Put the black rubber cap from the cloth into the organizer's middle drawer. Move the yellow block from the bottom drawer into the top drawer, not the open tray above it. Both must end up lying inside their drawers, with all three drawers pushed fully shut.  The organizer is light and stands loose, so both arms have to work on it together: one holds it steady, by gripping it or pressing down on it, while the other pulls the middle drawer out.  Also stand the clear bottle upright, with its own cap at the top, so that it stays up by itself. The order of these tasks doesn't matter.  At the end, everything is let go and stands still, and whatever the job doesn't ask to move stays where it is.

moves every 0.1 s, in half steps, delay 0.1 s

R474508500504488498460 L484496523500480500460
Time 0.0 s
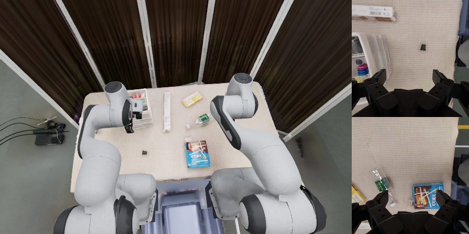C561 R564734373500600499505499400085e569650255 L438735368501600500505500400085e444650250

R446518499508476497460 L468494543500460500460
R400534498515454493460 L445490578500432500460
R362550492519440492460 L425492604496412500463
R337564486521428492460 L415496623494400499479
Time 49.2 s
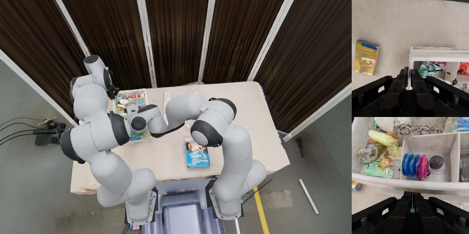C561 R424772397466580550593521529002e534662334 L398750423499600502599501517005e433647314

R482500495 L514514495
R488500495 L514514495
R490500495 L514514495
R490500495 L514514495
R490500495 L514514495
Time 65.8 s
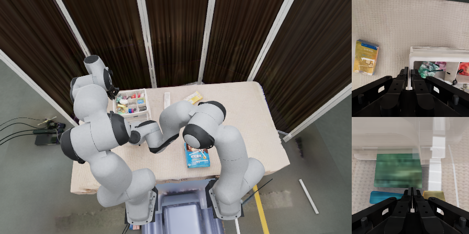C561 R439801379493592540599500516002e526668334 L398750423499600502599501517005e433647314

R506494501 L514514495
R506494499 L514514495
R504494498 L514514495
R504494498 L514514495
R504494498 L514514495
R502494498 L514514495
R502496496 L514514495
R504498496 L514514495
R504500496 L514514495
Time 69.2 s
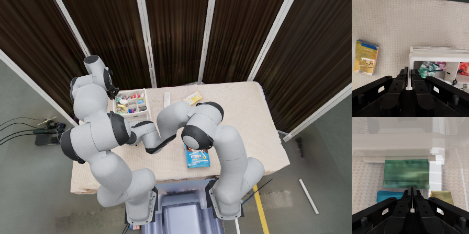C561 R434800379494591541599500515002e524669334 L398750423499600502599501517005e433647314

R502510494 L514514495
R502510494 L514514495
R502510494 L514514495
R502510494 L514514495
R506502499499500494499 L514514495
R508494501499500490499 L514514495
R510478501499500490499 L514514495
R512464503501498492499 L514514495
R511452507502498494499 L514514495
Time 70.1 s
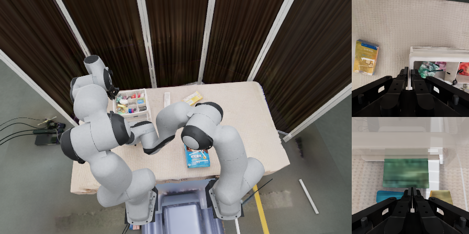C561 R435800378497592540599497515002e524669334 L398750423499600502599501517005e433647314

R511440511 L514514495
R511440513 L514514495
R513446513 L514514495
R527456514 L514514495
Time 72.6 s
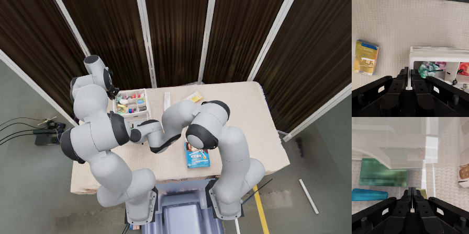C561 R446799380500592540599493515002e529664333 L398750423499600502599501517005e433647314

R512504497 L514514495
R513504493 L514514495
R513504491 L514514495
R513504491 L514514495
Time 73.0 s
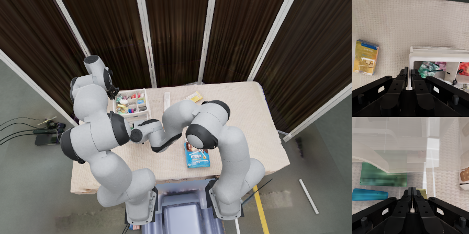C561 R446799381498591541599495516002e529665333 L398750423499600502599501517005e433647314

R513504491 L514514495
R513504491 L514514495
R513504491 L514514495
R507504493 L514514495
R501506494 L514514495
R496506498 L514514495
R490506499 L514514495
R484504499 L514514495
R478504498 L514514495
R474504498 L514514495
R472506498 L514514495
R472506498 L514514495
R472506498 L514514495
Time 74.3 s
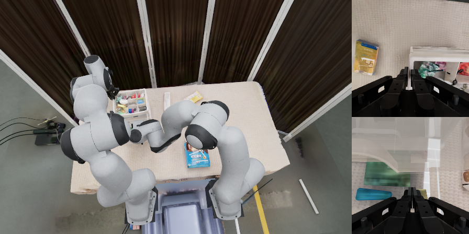C561 R444799381498591541599495516002e528665333 L398750423499600502599501517005e433647314

R472506498 L514514495
R472504496 L514514495
R478504496 L514514495
R482504496 L514514495
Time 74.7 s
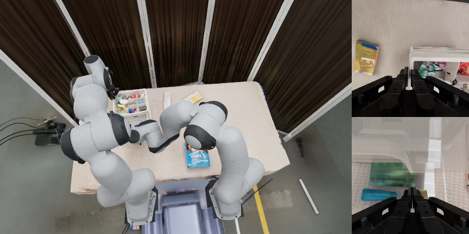C561 R441799381497591542598495517002e527666333 L398750423499600502599501517005e433647314

R488504497 L514514495
R490504497 L514514495
R490504497 L514514495
R490504497 L514514495
R490504497 L514514495
R490504497 L514514495
R490504497 L514514495
R490504497 L514514495
R490504497 L514514495
R490504497 L514514495
R490504497 L514514495
R498500498 L514514495
R504494498 L514514495
R506484497 L514514495
R508474495 L514514495
R510450497 L514514495
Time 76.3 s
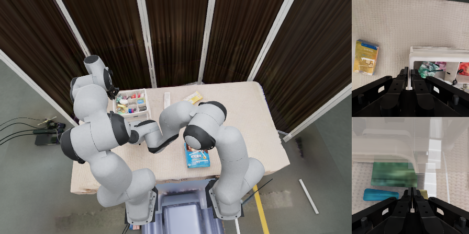C561 R441799381497591542598495517002e526666333 L398750423499600502599501517005e433647314

R510426499 L514514495
R512412497 L514514495
R516402495 L514514495
R524416472504500496499 L514514495
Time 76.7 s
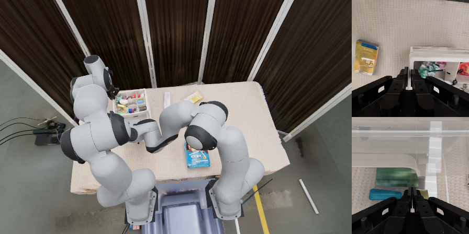C561 R439795380497592540599497515002e528664332 L398750423499600502599501517005e433647314

R531436446504500494499 L514514495
R534454429505500492499 L514514495
R535462423505502492499 L514514495
R531466444506504495499 L514514495
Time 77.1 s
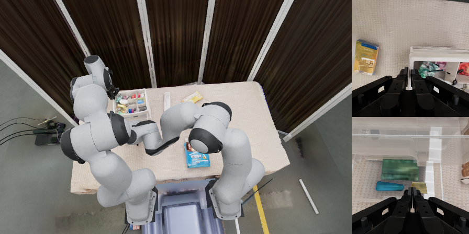C561 R440790374497592540598496517002e530660328 L398750423499600502599501517005e433647314

R527464470506504497499 L514514495
R525464492506504497499 L514514495
R522466502506504497499 L514514495
R520466504504504496499 L514514495
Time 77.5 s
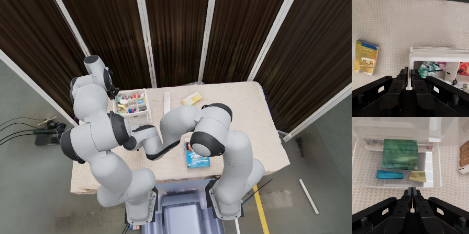C561 R441789368498591541598495517002e530658324 L398750423499600502599501517005e433647314

R520468504504504498499 L514514495
R516470501 L514514495
R514476499 L514514495
R510486497 L514514495
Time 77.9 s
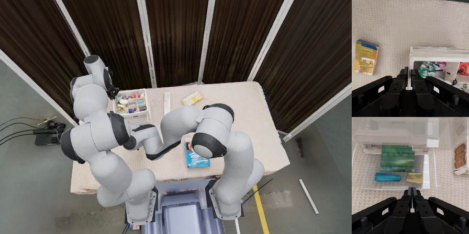C561 R443786369499591542599494515002e532657323 L398750423499600502599501517005e433647314

R504496496 L514514495
R500504498 L514514495
R496508502 L514514495
R496508502 L514514495
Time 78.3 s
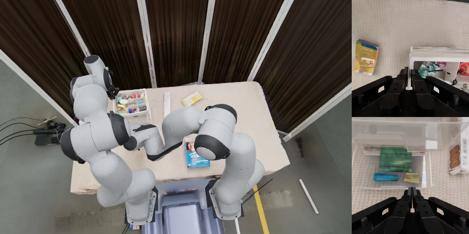C561 R444784368500590543599493515002e533655321 L398750423499600502599501517005e433647314

R494508501 L514514495
R492508501 L514514495
R492508499 L514514495
R492506501 L514514495
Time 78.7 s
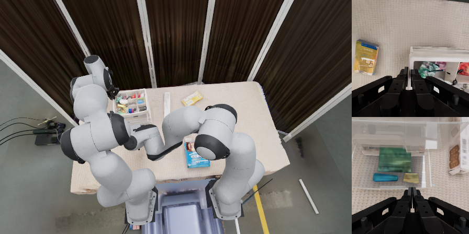C561 R444785368500590543599493515002e533655321 L398750423499600502599501517005e433647314

R492504501 L514514495
R492502503 L514514495
R492500503 L514514495
R492498505 L514514495
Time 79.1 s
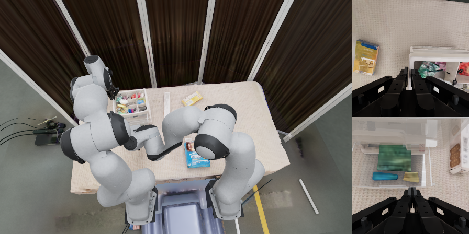C561 R444785368500590543599493515002e533656322 L398750423499600502599501517005e433647314

R494498503 L514514495
R496500502 L514514495
L514514495
L514514495
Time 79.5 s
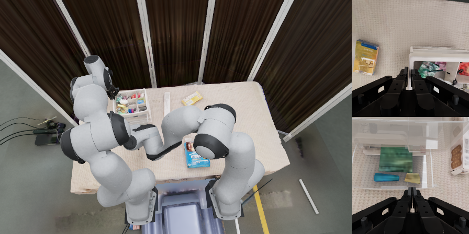C561 R443785369500590543599493515002e533656322 L398750423499600502599501517005e433647314

L514514495
L514514495
L514514495
R497498514 L514514495
R496498528 L514514495
R492498547498500502499 L514514495
R491500561 L514514495
R491508561 L514514495
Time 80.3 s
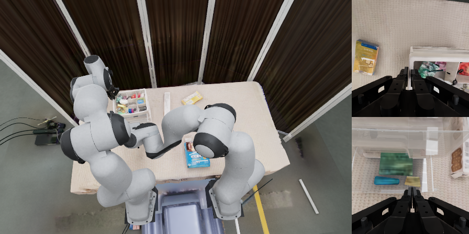C561 R443785372499591542599494515002e533657323 L398750423499600502599501517005e433647314

R491516557496500502499 L514514495
R493530538 L514514495
R494540522 L514514495
R495544510 L514514495
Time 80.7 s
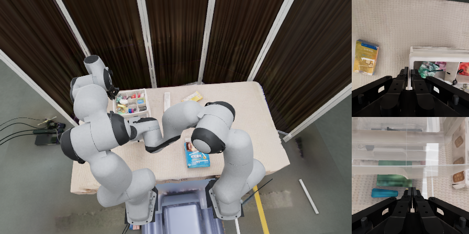C561 R442786380499591541599494515002e532659328 L398750423499600502599501517005e433647314

R495546508 L514514495
R497542508 L514514495
R499538510506500502499 L514514495
R499532508506500502499 L514514495
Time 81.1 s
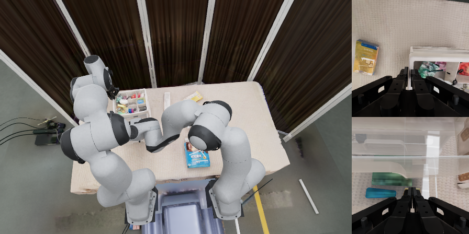C561 R443793380499592538599494516002e530662331 L398750423499600502599501517005e433647314

R499528506508500503499 L514514495
R498522506508500503499 L514514495
R496518506508502503499 L514514495
R494514505508502503499 L514514495
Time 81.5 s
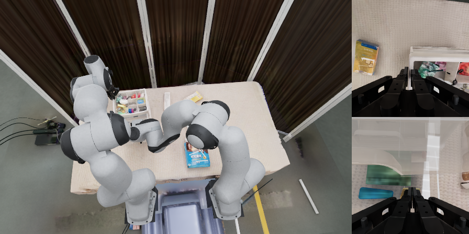C561 R444798380499592538599494516002e529664333 L398750423499600502599501517005e433647314

R493512507508500503499 L514514495
R493508507506500502499 L514514495
R493506507506500502499 L514514495
R494506505506500502499 L514514495
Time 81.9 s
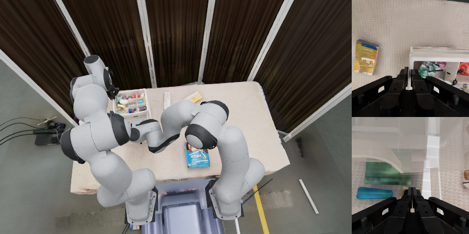C561 R444799380499592538599494516002e528665333 L398750423499600502599501517005e433647314

R496506506506500502499 L514514495
R496506506506500502499 L514514495
R496506506506500502499 L514514495
R496506504 L514514495
R496504502 L514514495
R498504498 L514514495
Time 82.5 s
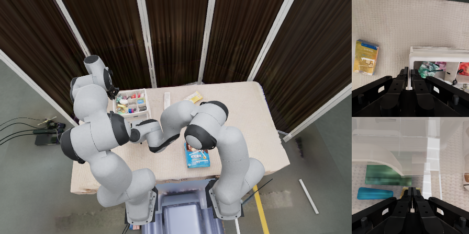C561 R443799381499591541599495516002e527665333 L398750423499600502599501517005e433647314

R498506498 L514514495
R500506498 L514514495
R500504498 L514514495
R500504498 L514514495
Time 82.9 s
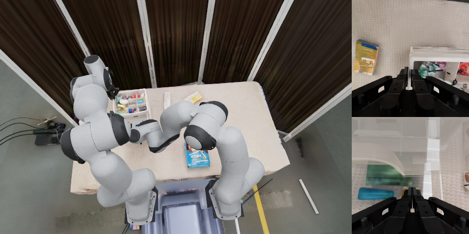C561 R443799381498591541599495515002e527666332 L398750423499600502599501517005e433647314

R500504498 L514514495
R500504498 L514514495
R500504498 L514514495
R500504498 L514514495
R494506496 L514514495
R491506493 L514514495
R487506489 L514514495
R483506487 L514514495
R483506485 L514514495
R483506485 L514514495
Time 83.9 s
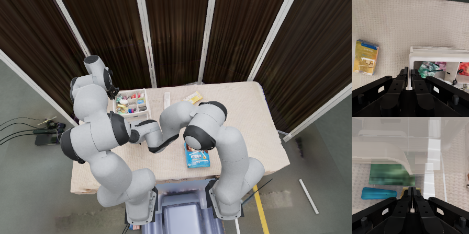C561 R441799381498591541599495516002e526666332 L398750423499600502599501517005e433647314

R485506487 L514514495
R487506489 L514514495
R487504489 L514514495
R487504491 L514514495
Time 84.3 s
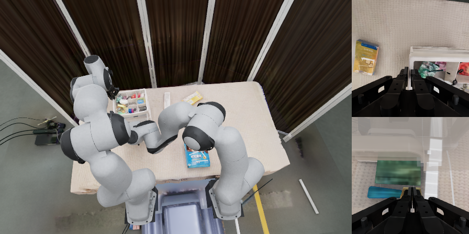C561 R438799380496591541599496517002e525667332 L398750423499600502599501517005e433647314

R491504491 L514514495
R497504492498504496499 L514514495
R501504492498504496499 L514514495
R505504492498504496499 L514514495
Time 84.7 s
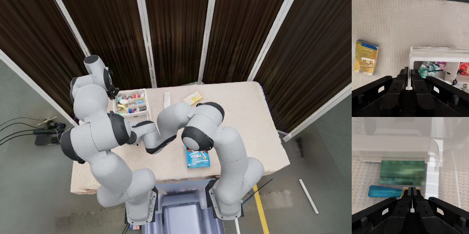C561 R437799379496591542598497517002e524667332 L398750423499600502599501517005e433647314

R505504492498504496499 L514514495
R505504492498504496499 L514514495
R505504492498504496499 L514514495
R505504492498504496499 L514514495
R505504492499504494499 L514514495
R505504492499504494499 L514514495
R505504492499504494499 L514514495
R505504492498504496499 L514514495
R505504492 L514514495
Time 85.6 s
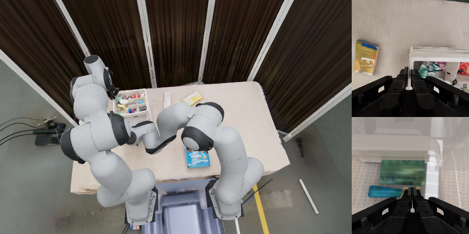C561 R436799379496591542599497516002e524668332 L398750423499600502599501517005e433647314

R505504492 L514514495
R509504493 L514514495
R513504493 L514514495
R516504495 L514514495
R520504496 L514514495
R524504496 L514514495
R526504496 L514514495
R530504497 L514514495
R534504497 L514514495
R534504497 L514514495
R534504497 L514514495
R534504497 L514514495
R534504497 L514514495
R534504497 L514514495
R534504497 L514514495
R534504497 L514514495
R534504497 L514514495
R534504497 L514514495
R534504497 L514514495
R534504497 L514514495
R534504497 L514514495
R534504497 L514514495
R534504497 L514514495
R534502497 L514514495
R534502497 L514514495
R534500497 L514514495
R534500497 L514514495
R534500497 L514514495
R534500497 L514514495
R534500497 L514514495
R534500497 L514514495
R534500497 L514514495
R534500497 L514514495
R534500497 L514514495
R534500497 L514514495
R534500497 L514514495
R534500497 L514514495
R534500497 L514514495
R534500497 L514514495
R534500497 L514514495
R534500497 L514514495
R538500497 L514514495
R544500498 L514514495
R546500498 L514514495
R550500498499502494499 L514514495
R554500499499502494499 L514514495
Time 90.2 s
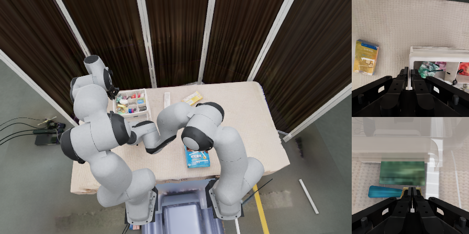C561 R437799380496591542599497516002e524668333 L398750423499600502599501517005e433647314

R556500497499502494499 L514514495
R556500497499502494499 L514514495
R556500497499502494499 L514514495
R552500496499502492499 L514514495
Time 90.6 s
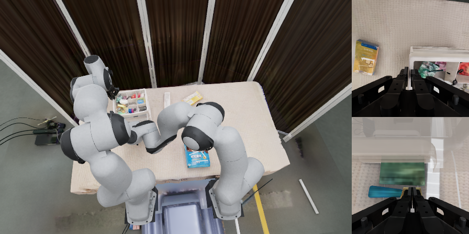C561 R437799380495591541599498516002e525667333 L398750423499600502599501517005e433647314

R549500494499502492499 L514514495
R543500494499502492499 L514514495
R539500493499502492499 L514514495
R539500493499502492499 L514514495
R539500493499502492499 L514514495
R539500493499502492499 L514514495
R539500493499502492499 L514514495
R539500493499502492499 L514514495
R539500493499502492499 L514514495
R539500493499502492499 L514514495
R539500493499502492499 L514514495
R539500493499502492499 L514514495
R539500493499502492499 L514514495
R539500493499502492499 L514514495
R539500493499502492499 L514514495
R539500493499502492499 L514514495
R539500493499502492499 L514514495
R539498493499502492499 L514514495
R539498493499502492499 L514514495
R539496493499502492499 L514514495
R539496493499502492499 L514514495
R539494493499502492499 L514514495
R539494493499502492499 L514514495
R539492493499502492499 L514514495
R539490493499502492499 L514514495
R539490493499502492499 L514514495
R539488493499502492499 L514514495
R537488493499502492499 L514514495
R537486493499502492499 L514514495
R537486495499502492499 L514514495
R537484495499502492499 L514514495
R537484495499502492499 L514514495
R535484495499502492499 L514514495
R535484495499502492499 L514514495
R535484495499502492499 L514514495
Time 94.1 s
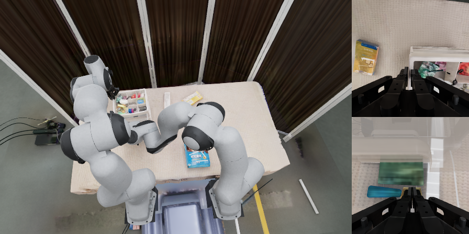C561 R438799380495591541599498516002e525667333 L398750423499600502599501517005e433647314

R529484494499500494499 L514514495
R518484496 L514514495
R504486496 L514514495
R492486499 L514514495
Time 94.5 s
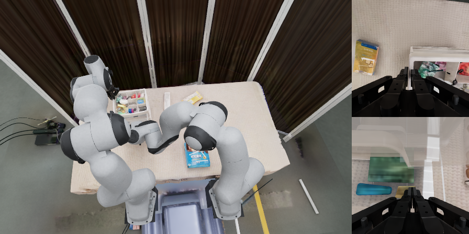C561 R443799379499592540599494515002e527665332 L398750423499600502599501517005e433647314

R486488503 L514514495
R486492503 L514514495
R490496505 L514514495
R492500505 L514514495
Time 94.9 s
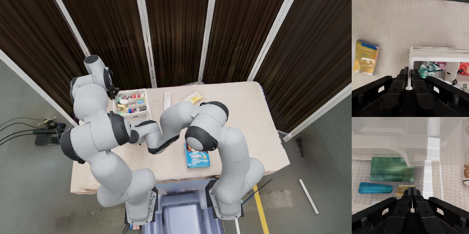C561 R442797378499592540599495515002e528664331 L398750423499600502599501517005e433647314

R494502505 L514514495
R494502505 L514514495
R494502505 L514514495
R494502505 L514514495
R494504503 L514514495
R496504502 L514514495
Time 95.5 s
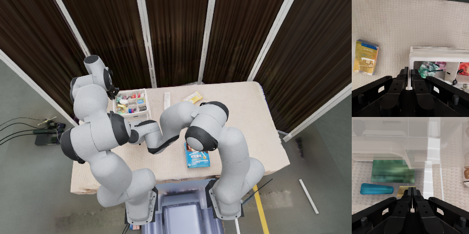C561 R442797379498591541599495515002e528664331 L398750423499600502599501517005e433647314

R498506502 L514514495
R498506500 L514514495
R498506500 L514514495
R498506500 L514514495
R498504500 L514514495
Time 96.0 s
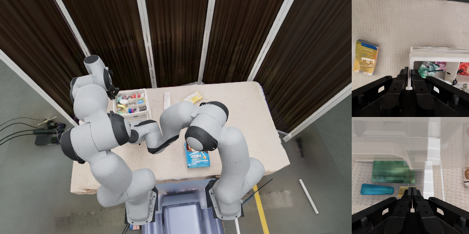C561 R442797379498591540599495515002e527664331 L398750423499600502599501517005e433647314

L514514495
L514514495
L514514495
L514514495
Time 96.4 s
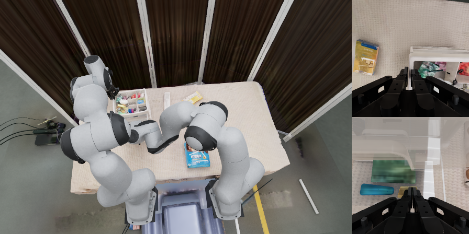C561 R441798379498592540599495515002e527665332 L398750423499600502599501517005e433647314

L514514495
L514514495
L514514495
R502496502484502497540 L514514495
R500494504466504493540 L514514495
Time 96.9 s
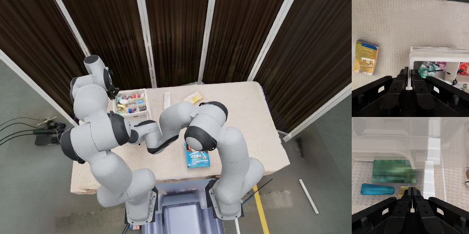C561 R441798379499592540599495515002e527665332 L398750423499600502599501517005e433647314

R497490508445506489540 L514514495
R493488513431508490531 L514514495
R489492515422508491518 L514514495
R483496517420510493506 L514514495
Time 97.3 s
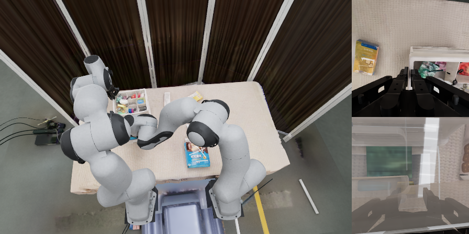C561 R443795378508599514599491513043e530667336 L398750423499600502599501517005e433647314

R479502514426510494500 L514514495
R477506514434510496500 L514514495
R477496506452508498500 L514514495
R500500500500500500500 L514514495
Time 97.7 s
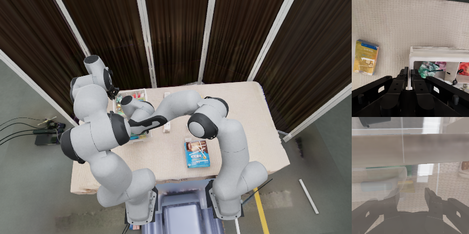C561 R442792381511599488599491512047e531673345 L398750423499600502599501517005e433647314

R500500500500500500500 L514514495
R500508502 L514514495
R502508502 L514514495
R502506504 L514514495
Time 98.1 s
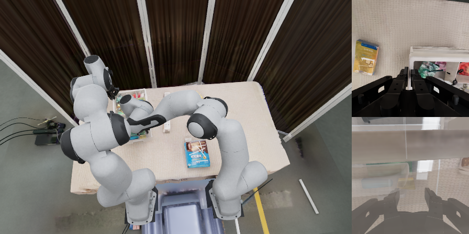C561 R442792380512598485599490513047e531674345 L398750423499600502599501517005e433647314

R503506506 L514514495
R503506508 L514514495
R503506508 L514514495
R503506506 L514514495
R506504504 L514514495
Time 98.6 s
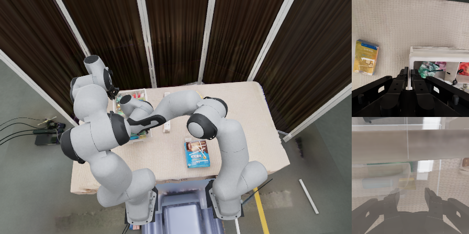C561 R442792380511598486599491513047e531674345 L398750423499600502599501517005e433647314

R508504505 L514514495
R508502503 L514514495
R508500501 L514514495
R508500501 L514514495
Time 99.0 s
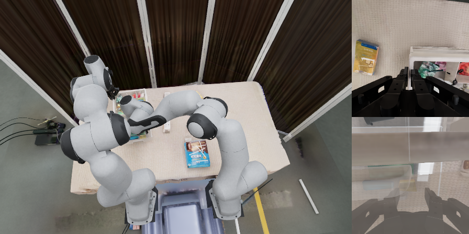C561 R441792381511599487599491513047e531674345 L398750423499600502599501517005e433647314

R508500499 L514514495
R506498499 L514514495
R506498499 L514514495
R504500498 L514514495
